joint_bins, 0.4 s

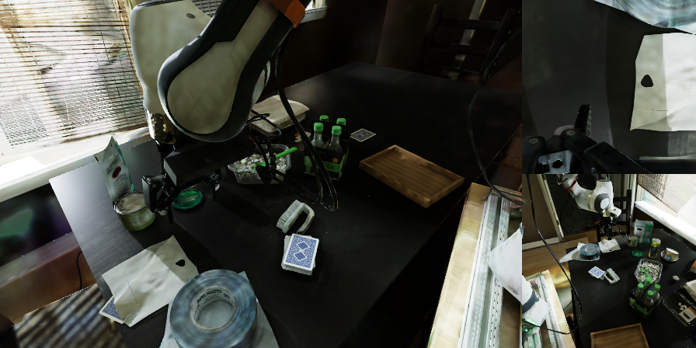R joints 23 24 3 -117 0 146 38, 551 273 161, 4 6 -100, 19 98 6, 88. Camera 194 497 534, 50 -63 -60, -80 -60 -4

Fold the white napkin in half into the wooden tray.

135 148 127 155 126 116 139 255
